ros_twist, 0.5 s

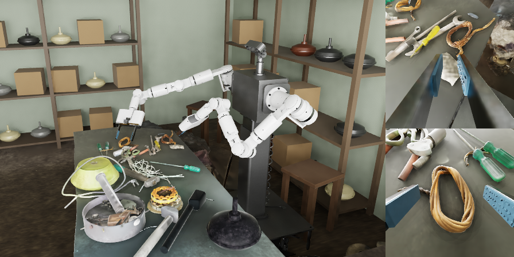R 733 -271 36, 41 59 -69, 83 -56 1, 91. L 443 -79 98, 36 -63 -69, -86 -50 1, 20. Camera 1035 1737 821, -32 -88 -34, -94 34 0

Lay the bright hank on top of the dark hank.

right_twist: {linear: {x: 0.000, y: 0.000, z: -0.037}, angular: {x: 0.00, y: 0.00, z: 0.00}}
right_gripper: {position: 0.092}
left_twist: {linear: {x: 0.000, y: 0.000, z: 0.000}, angular: {x: 0.00, y: 0.00, z: 0.00}}
left_gripper: {position: 0.020}
